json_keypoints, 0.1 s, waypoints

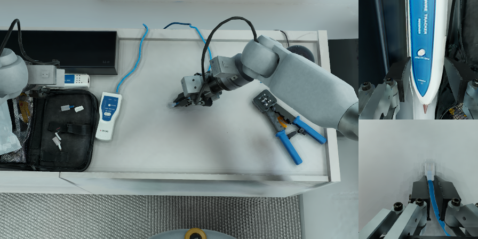R 499 60 9, -16 68 -72, 97 23 0, 10. L 551 418 29, 29 0 -96, -96 -1 -29, 41. Camera 156 47 1091, 27 0 -96, 2 -100 0
{"right": {"points": [518.0, -21.0, 95.7, 483.9, 56.6, 9.3, 513.5, 63.7, 9.4]}, "left": {"points": [516.1, 417.9, 143.7, 522.0, 417.9, 20.0, 580.6, 418.8, 37.9]}}

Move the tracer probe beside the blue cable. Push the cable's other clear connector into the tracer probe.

{"right": {"points": [518.2, -22.2, 110.5, 489.5, 56.9, 24.4, 509.0, 61.3, 24.3]}, "left": {"points": [513.8, 419.1, 181.9, 538.8, 419.5, 64.2, 558.0, 419.6, 69.9]}}
